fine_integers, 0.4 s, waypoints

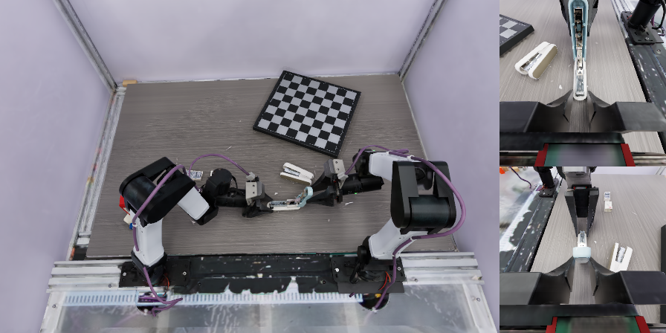R 202 -153 79, -4 97 -23, 100 4 0, 29. L 198 -37 22, 1 -97 -26, -100 0 -2, 29. Camera -176 -5 948, 48 3 -87, -1 -100 -4
20203,-15304,7884,-13434,-13966,-10691,2879,19808,-3666,2239,13979,-14114,10917,2873

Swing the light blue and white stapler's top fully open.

20255,-16443,7394,-13950,-14353,-10278,2440,19662,-3020,1739,14230,-14023,10690,1476
